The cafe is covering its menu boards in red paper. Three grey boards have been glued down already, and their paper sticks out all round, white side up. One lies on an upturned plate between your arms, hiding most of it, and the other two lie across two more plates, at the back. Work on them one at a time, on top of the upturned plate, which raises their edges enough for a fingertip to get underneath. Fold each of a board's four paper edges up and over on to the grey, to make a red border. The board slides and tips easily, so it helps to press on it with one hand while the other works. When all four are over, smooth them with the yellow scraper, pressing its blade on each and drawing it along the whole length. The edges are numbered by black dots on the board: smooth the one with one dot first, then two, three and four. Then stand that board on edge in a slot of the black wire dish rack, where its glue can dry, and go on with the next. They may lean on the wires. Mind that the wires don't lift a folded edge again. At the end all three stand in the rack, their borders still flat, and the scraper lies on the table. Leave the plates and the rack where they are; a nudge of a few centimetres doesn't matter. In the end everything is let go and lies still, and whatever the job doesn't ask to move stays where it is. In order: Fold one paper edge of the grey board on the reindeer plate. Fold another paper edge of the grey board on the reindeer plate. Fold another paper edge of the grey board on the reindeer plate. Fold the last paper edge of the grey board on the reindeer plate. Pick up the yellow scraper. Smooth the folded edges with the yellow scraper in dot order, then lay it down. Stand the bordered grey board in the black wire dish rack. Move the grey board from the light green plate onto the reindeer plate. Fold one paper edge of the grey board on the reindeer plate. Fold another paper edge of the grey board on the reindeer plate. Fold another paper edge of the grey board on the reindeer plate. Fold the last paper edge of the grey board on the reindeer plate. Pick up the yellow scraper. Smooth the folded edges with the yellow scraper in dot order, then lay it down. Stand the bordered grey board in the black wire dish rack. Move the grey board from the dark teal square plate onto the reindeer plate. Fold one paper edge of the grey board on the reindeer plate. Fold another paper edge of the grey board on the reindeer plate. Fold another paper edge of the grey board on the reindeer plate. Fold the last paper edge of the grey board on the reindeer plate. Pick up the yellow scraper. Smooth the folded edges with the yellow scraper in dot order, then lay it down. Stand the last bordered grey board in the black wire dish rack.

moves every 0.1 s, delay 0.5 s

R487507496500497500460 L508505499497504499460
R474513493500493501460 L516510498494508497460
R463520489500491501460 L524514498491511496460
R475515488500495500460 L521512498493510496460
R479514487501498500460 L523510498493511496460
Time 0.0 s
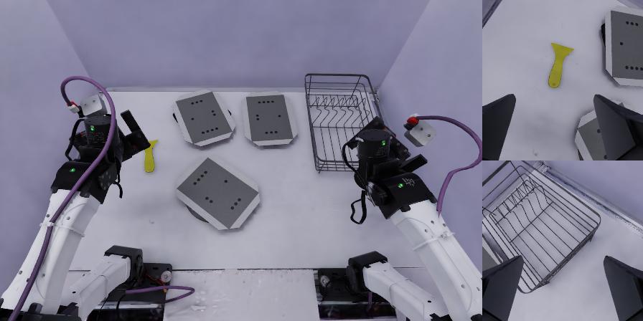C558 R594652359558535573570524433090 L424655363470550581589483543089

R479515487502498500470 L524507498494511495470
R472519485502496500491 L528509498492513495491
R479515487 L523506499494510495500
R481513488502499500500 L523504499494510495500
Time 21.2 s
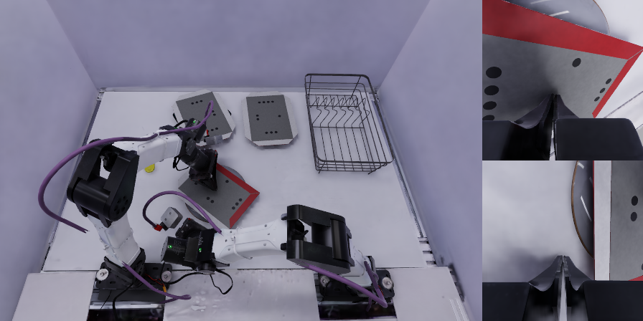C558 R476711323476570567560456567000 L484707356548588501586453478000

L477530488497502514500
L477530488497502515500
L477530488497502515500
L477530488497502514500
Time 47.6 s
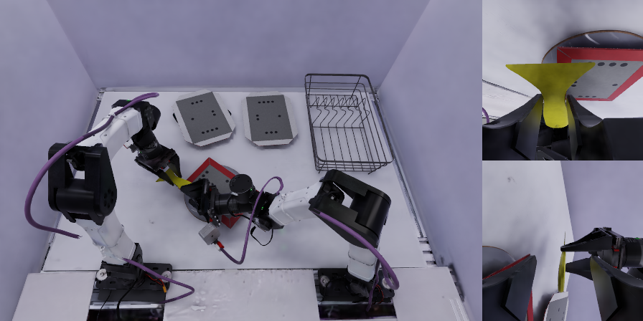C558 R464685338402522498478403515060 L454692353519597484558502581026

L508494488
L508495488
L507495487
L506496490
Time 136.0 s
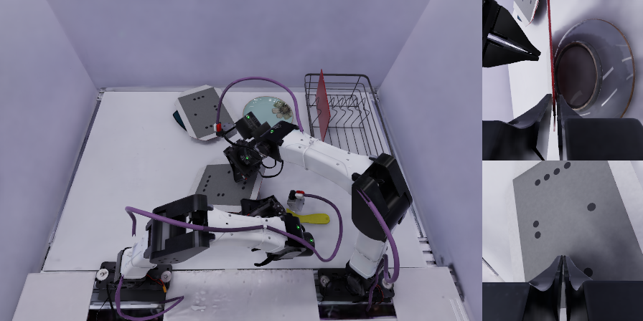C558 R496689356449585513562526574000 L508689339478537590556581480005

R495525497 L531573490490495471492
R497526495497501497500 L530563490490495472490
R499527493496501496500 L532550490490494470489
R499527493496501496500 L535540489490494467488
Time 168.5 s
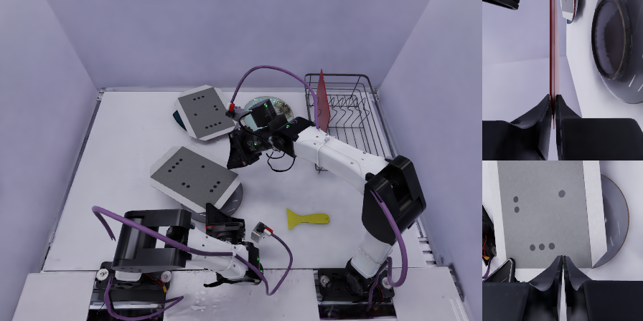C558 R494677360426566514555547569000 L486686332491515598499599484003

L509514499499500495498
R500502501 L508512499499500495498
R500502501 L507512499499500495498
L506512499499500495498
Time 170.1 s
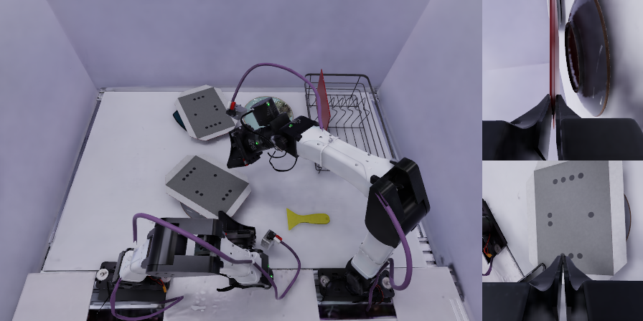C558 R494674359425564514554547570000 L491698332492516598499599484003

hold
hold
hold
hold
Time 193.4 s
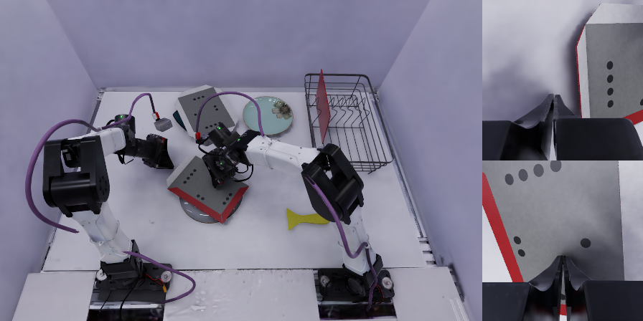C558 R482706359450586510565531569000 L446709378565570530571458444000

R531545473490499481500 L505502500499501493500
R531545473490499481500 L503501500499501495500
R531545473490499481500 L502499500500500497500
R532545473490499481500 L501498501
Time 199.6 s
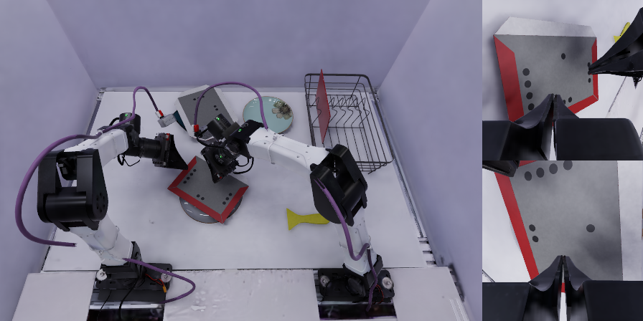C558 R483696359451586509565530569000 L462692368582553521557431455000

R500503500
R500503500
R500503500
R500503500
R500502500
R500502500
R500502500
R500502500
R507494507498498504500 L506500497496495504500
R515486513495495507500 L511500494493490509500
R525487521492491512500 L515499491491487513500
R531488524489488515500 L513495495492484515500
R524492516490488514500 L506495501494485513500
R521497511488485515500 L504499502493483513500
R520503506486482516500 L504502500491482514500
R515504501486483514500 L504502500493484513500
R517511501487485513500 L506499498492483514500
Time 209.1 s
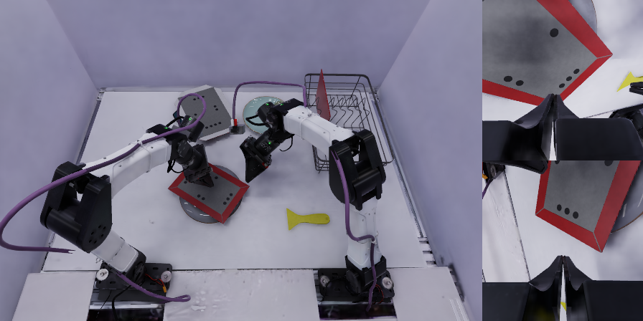C558 R510692354434566464519561577000 L481694353534592519590462524000

R530509488513493490500 L507487525519485493500
R531512485512493490500 L506488523518485493500
R524509488509494492500 L504488521515488495500
R520507492509494493500 L504487522515488495500
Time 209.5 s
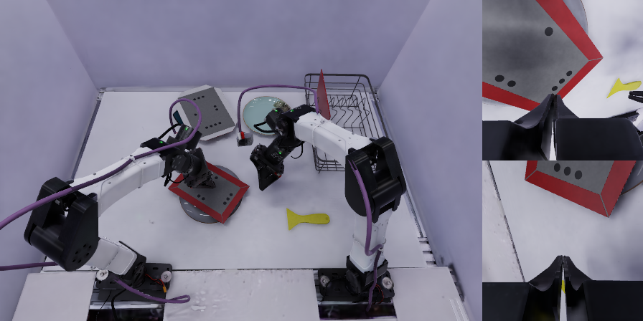C558 R520692347444577468518548586000 L483694352536588532585455528000

R517508493508495494500 L503487521514489496500
R517510490507495494500 L502489518513490496500
R515508489506495494500 L501488517512490496500
R512506491506495495500 L501487517512491496500
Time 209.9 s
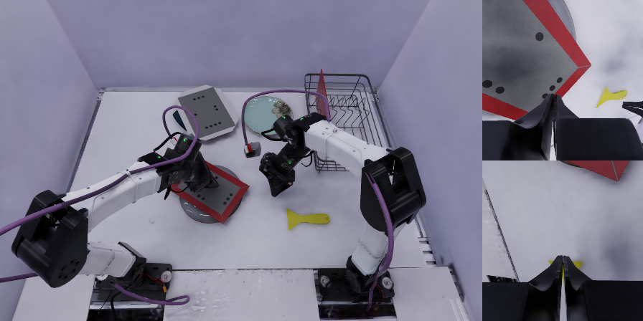C558 R528693344452584475517537591000 L485693354538581545579447529000

R511507492505495495500 L501488516511491496500
R512508491505495495500 L501488516511491497500
R512508491504496495500 L500488516510492497500
R510506492503497496500 L500488515509493498500
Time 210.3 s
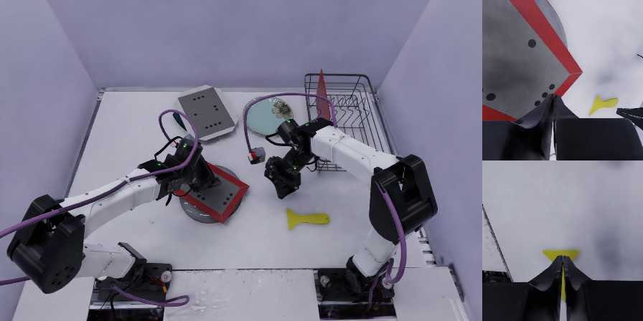C558 R532694343456587479515530594000 L486693355537577552576442530000

R507505494502498497500 L499489514508494498500
R505505495 L498489513507494499500
R504506494 L498490512507495499500
R504506493 L498490512506495499500
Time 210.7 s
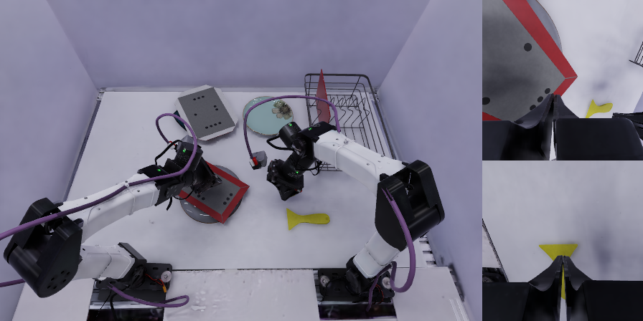C558 R534695342459590483513525596000 L487693356537573557574439530000

R504506493 L498492510506496499500
R504504494 L499495507504497500500
R502502497 L499498503
hold
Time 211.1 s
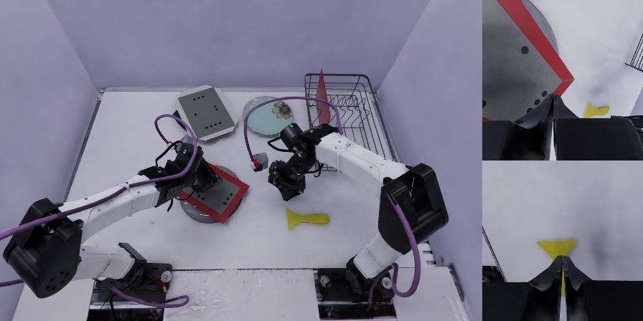C558 R535694342460590484513522597000 L487692357536572560573438530000

hold
hold
hold
hold
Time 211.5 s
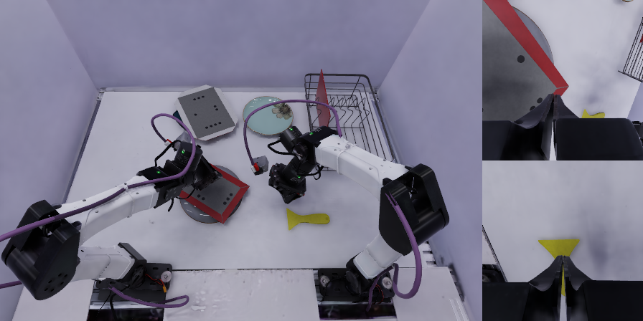C558 R536696340462591483512523597000 L487690360534568565571436529000

R512503493505496497540 L503499501505496496540
R525506486511492493540 L506497504511491493540
R534508482517489490540 L509495506516487490540
R535507484520487489518 L510490512520484488522
R526513493517490491514 L510484518523482487518
R519521500512493493507 L509481521524480486510
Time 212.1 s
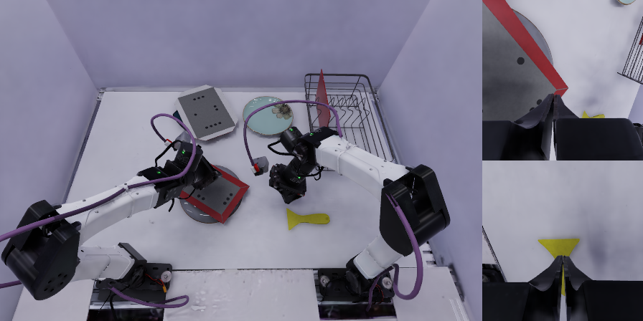C558 R537696340462591484511522597007 L487690360534567566571436529006

R510528505506497496500 L509482521524479486500
R504530508504499498500 L506485520522480487500
R500523509 L503487517518483489500
R499521509 L501484516516485489500
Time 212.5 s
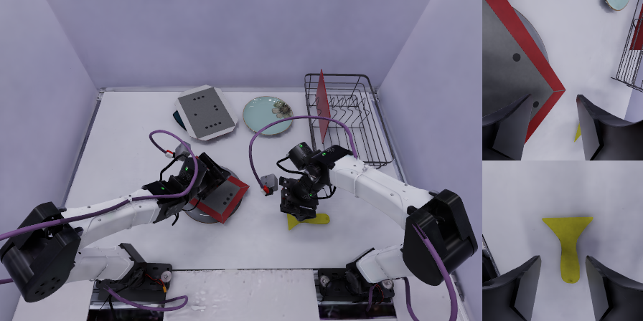C558 R547698332471596495501505600055 L490692358532555577564427526059

R498518508 L500484514514487490500
R499518506 L501489511512489492500
R500516505 L500494508509491494500
R500515504 L500496507508492495500
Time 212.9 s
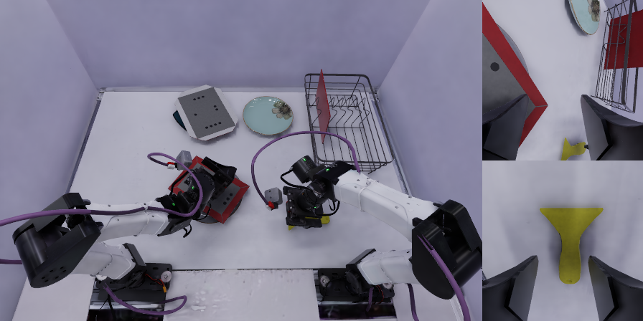C558 R550706331475597499498501600056 L493690361524536590553418519059

R500513504 L499497505507493497500
R500510503 L501498505509491496500
R501507503 L502498506512489494500
R501505502 L502500506511490496500
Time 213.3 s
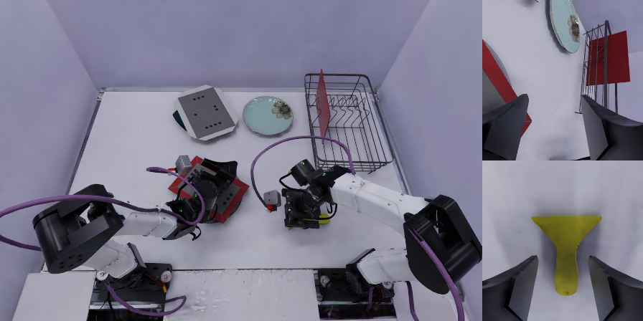C558 R550710332474597500498499600056 L494687364517523596545412513059

R502505502 L499497505508492497500
R502505501 L497490505506495498500
R502505501 L498491504504497499500
R501502501 L500497503
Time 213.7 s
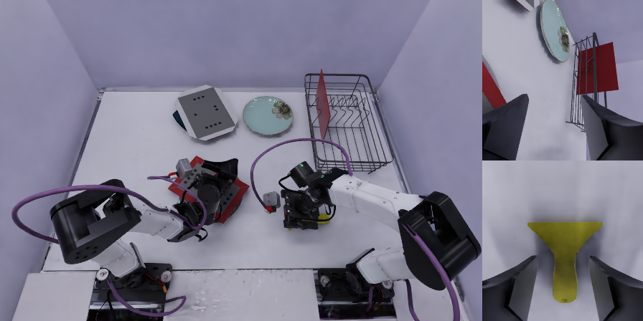C558 R549712333474596501498498600056 L495685365512516598540409509059

L500501502501499503500
L501503502500500504500
L502504501499500503500
L502504501
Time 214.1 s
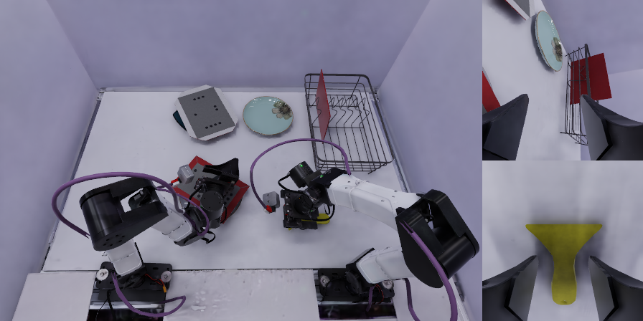C558 R549713333474597500498499600056 L495685366506508599534406505059

L502503501
L502503501
L502503501
L501503500
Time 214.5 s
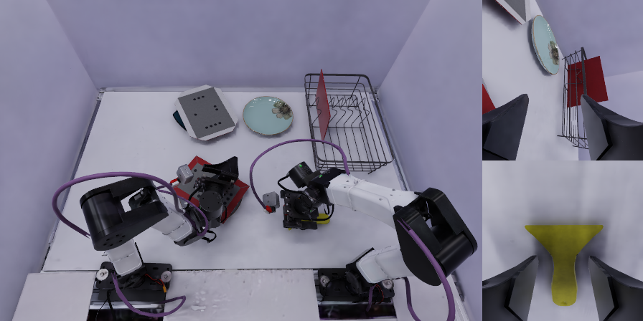C558 R549714333475597500498499600056 L494684366505506600535406504059

L500502500
hold
hold
hold
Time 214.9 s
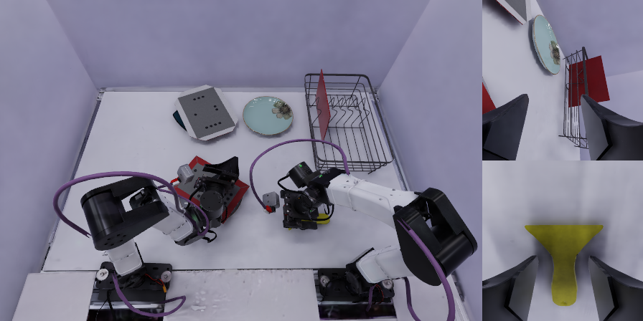C558 R549714333475597500498499600056 L495684367505507600536407504059

hold
hold
R500500500500500500460
R499500500500500500460
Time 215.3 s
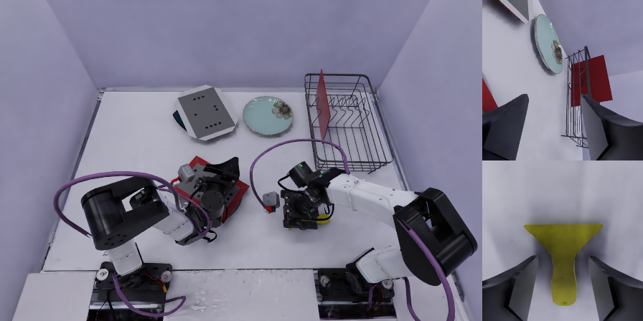C558 R549714333475597500498499600056 L495685367505507600537407505059

R500500500500500500460
R499500500500500500472
R499500500500500500472
R499500500500500500472
hold
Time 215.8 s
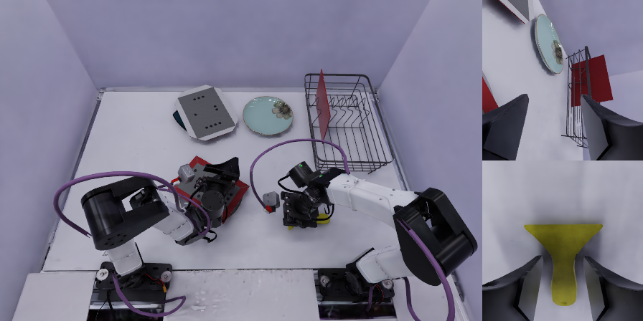C558 R549714333475597500498499600030 L495685367505507600537407505059

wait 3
R500480500
R500460500
R498449502500502500490
R499447500499504500490
R499465498495512500490
R499482497491519499490
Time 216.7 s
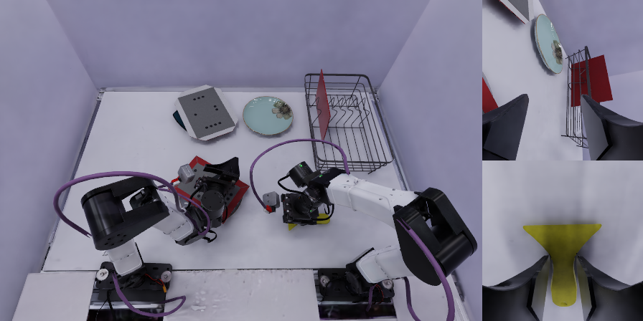C558 R549713333475597500498500600030 L495685367505507600537407505059

R497494500490525500490
R494499505490529501490
R492499509491531502490
R489497512493531503490
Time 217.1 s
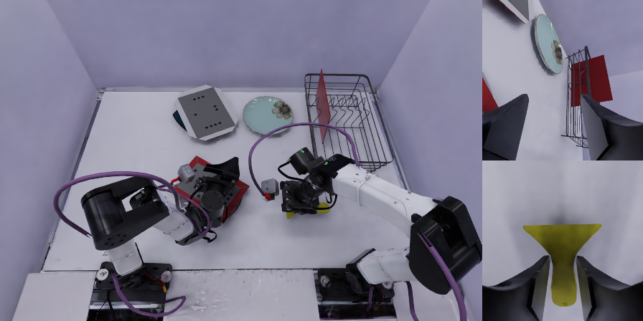C558 R546698338472596504500496600030 L495685367505507600537407505059

R487496514494531503490
R486496515495531503490
R486496517495532503490
R487496518496532504490
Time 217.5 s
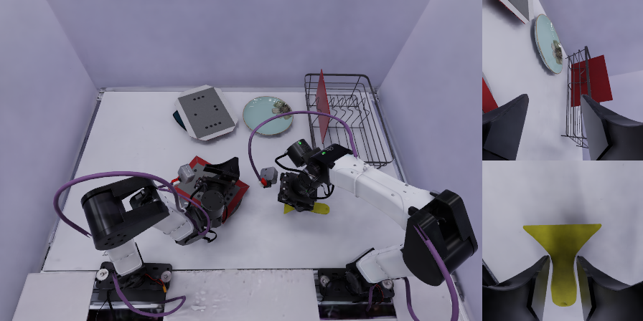C558 R545697339474596502523504597030 L495685367505507600537407505059

R487497519496532504490
R487497519496532503490
R486497520496532503490
R486496521496532503490
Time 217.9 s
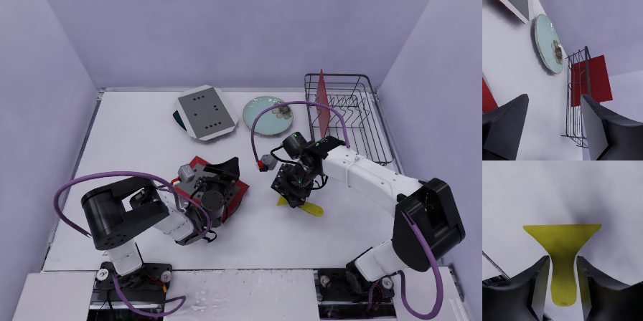C558 R542696342473596502545510588030 L495685367505507600537407505059

R487496521496532503490
R487496521496532503490
R487496521496532503490
R487497520496532503490
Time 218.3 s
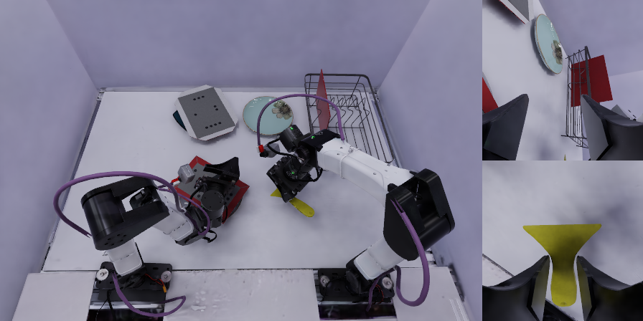C558 R538696346473596505568515572030 L495685367505507600537407505059

R487496521496532503490
R487496521497532503490
R487496522497532503490
R488496521497532503490
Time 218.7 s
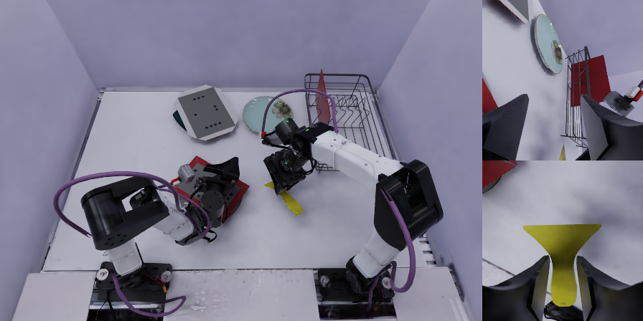C558 R533696351473596507586521546030 L495685367505507600537407505059

R487496522496532503490
R488497521496532503490
R488497522496532503490
R489497520495532502490
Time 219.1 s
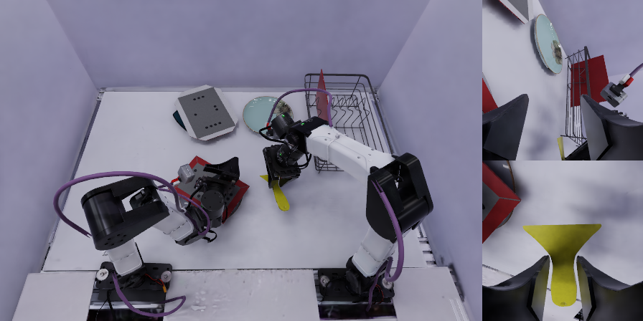C558 R529695356474596510595524519030 L495685367505507600537407505059

R489497520495532502490
R489497519495532502490
R490497516495532502490
R490497516494532501490
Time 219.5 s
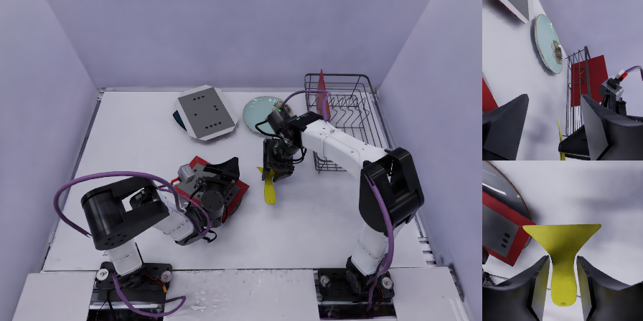C558 R524695361475596512596526491030 L495685367505507600537407505059

R487496515495529501490
R484495514495527501490
R480493509496519500490
R478492505497512499490
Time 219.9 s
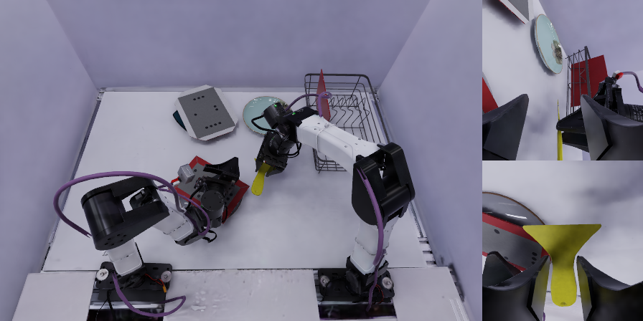C558 R520694366476596515589527463030 L495685367505507600537407505059

R479492502498506499490
R488496499498504498490
R492497498498503498490
R494498498499502497490
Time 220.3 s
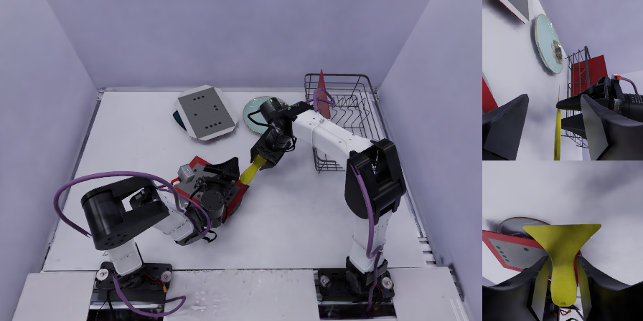C558 R516693372478596516576527441030 L495685367505507600537407505059

R492497499
R491497498
R492497498
R492497499
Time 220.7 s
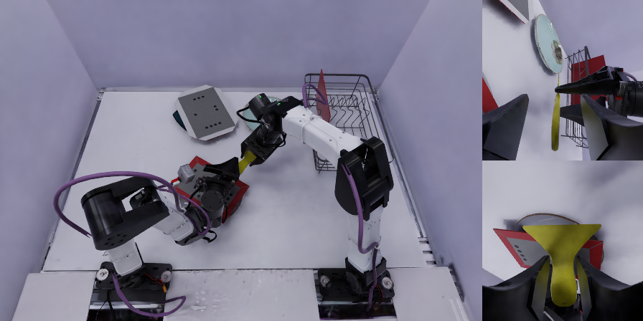C558 R510691373478596516573527437030 L495685367505507600537407505059

R493497499
R495498499
R498499497
R500500497
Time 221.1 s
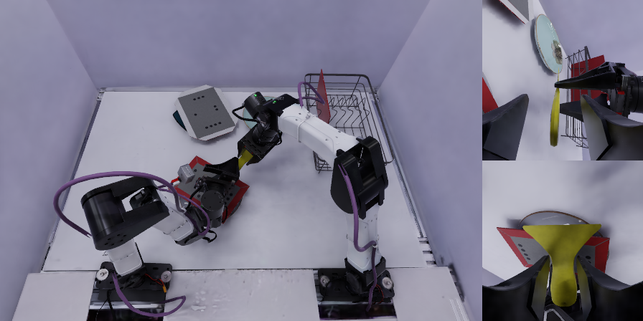C558 R507690373479596516573527437030 L495685367505507600537407505059

R500500497
R500500498
hold
hold
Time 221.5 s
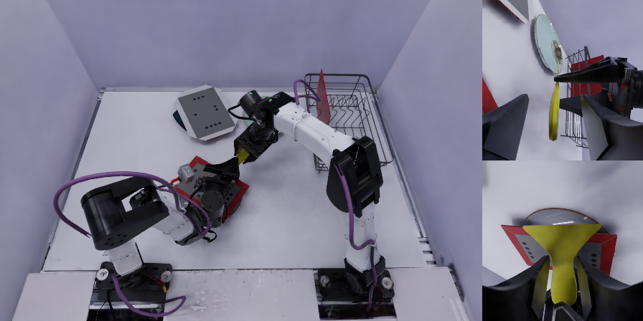C558 R505689374479596516573526437030 L495685367505507600537407505059

hold
hold
hold
hold
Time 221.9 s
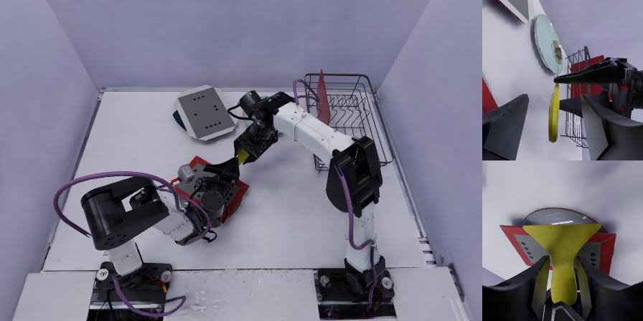C558 R505689374480597516573526437030 L495685367505507600537407505059

L500500500500500500460
L500500500500500500460
L500500500500500500460
L500500500500500500479
